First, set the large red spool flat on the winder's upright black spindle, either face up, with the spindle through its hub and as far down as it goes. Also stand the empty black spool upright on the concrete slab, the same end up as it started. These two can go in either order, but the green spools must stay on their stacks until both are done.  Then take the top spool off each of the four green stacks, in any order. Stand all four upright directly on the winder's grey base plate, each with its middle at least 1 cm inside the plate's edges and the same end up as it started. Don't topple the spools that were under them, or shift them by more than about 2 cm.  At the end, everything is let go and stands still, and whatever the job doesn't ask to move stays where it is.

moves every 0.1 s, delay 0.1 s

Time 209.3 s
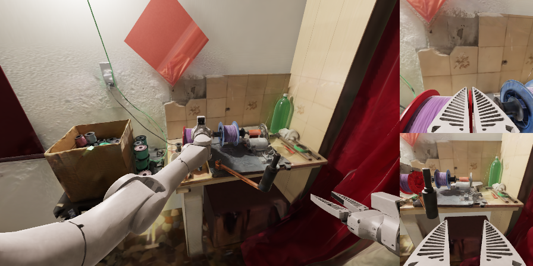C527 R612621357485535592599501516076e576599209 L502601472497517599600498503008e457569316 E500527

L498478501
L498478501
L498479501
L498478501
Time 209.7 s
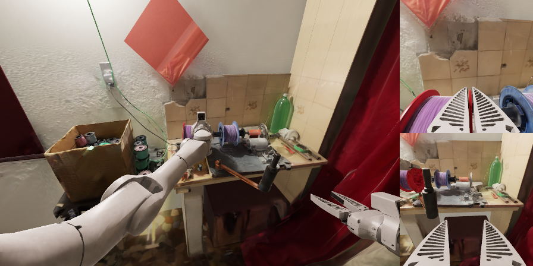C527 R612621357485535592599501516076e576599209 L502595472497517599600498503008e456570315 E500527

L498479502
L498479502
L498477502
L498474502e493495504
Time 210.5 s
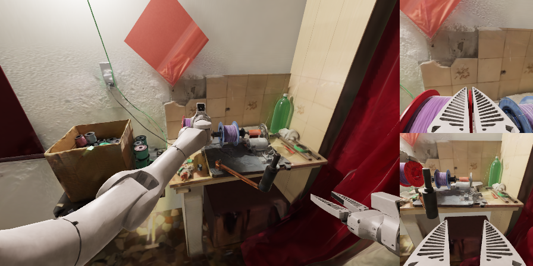C527 R612621357485535592599501516076e576599209 L502584472497517598600498503008e453568317 E500527

L498477502
L498480502
L498486501
L498491501
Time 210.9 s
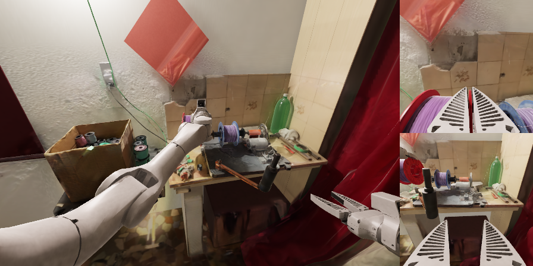C527 R612621357485535592599501516076e576599209 L502580472497517598600498503008e453567317 E500527

L498491501
L498492501
L498492501
L499493501
L499494501
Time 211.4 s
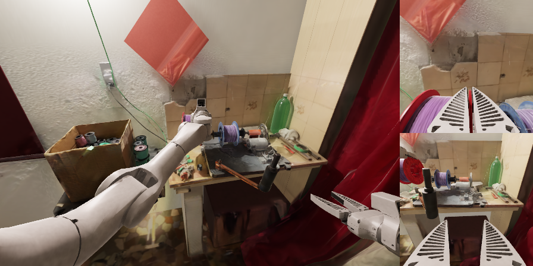C527 R612621357485535592599501516076e576599209 L502579472497517599600498503008e453567317 E500527

L499496501
L499497500
L499498500
hold
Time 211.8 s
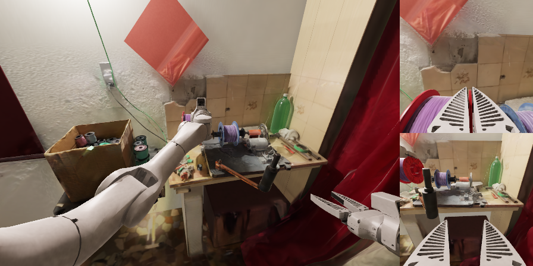C527 R612621357485535592599501516076e576599209 L502578472497516599600497503008e452567317 E500527

hold
hold
L501496496499502497493
L502492492498503493493
L504495491497503494493
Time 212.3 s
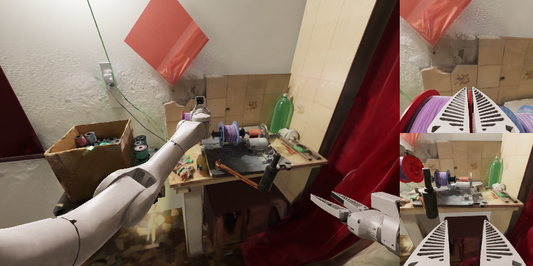C527 R612621357485535592599501516076e576599209 L501576472499516599600494502008e451568317 E500527

L506497490497503494493
L505495489497503493493
L505494488497503493493
L505494488497503492493
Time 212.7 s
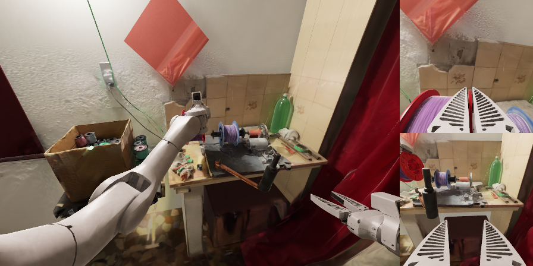C527 R612621357485535592599501516076e576599209 L502572468504519598599484499008e449571315 E500527

L505496491497503494493
L506497491497503494493
L508496489497503493493
L509494487497504492493
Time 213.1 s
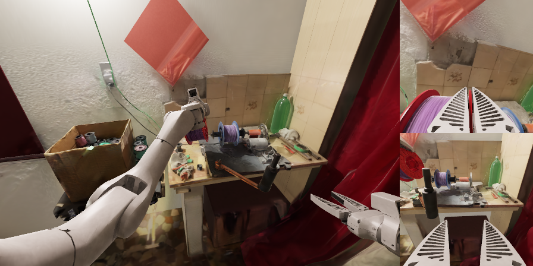C527 R612621357485535592599501516076e576599209 L503569465508521597597475497008e447574313 E500527

L511494487497505492493
L508497490497503494493
L510498490497503494493
L512496488497504492493
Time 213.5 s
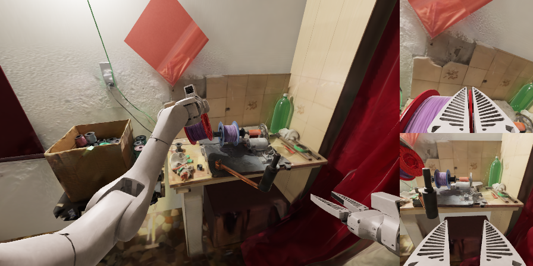C527 R612621357485535592599501516076e576599209 L504566461514523596593465495008e447576312 E500527

L513494487497504491493
L513495487497504492493
L512498490498504495493
L512498490498504494493
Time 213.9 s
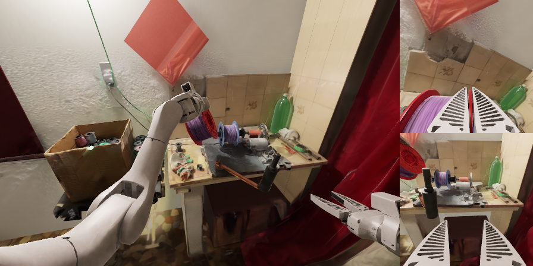C527 R612621357485535592599501516076e576599209 L506563457520525595589455493008e448578310 E500527

L513497488497504492493
L515495487497505491493
L517495486497505491493
L513498490498504495493
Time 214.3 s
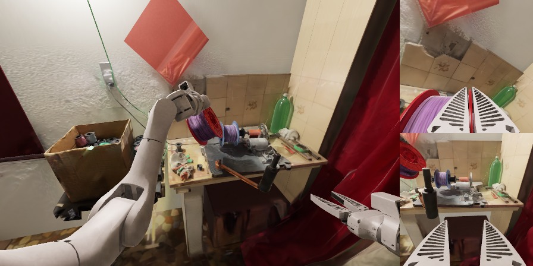C527 R612621357485535592599501516076e576599209 L509561454526525593583445492008e449580309 E500527

L515498490498504495493
L515497488497504492493
L518496486497505491493e500504497
L519497486497505491493e498503497
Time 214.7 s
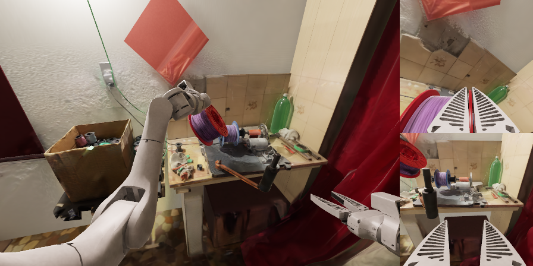C527 R612621357485535592599501516076e576599209 L512559450532526591577437491008e451581308 E500527

L511497492499503495493
L511497492499503494493
L514496489498504492493
L518496487498505491493
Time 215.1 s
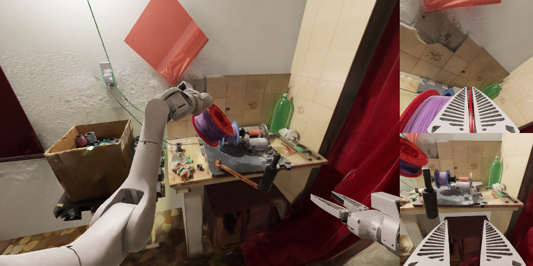C527 R612621357485535592599501516076e576599209 L515558447537525590571430490008e451582307 E500527

L519497487498505492493
L517498489498504494493
L517498489498504493493e496502498
L519498487498504492493e494503497
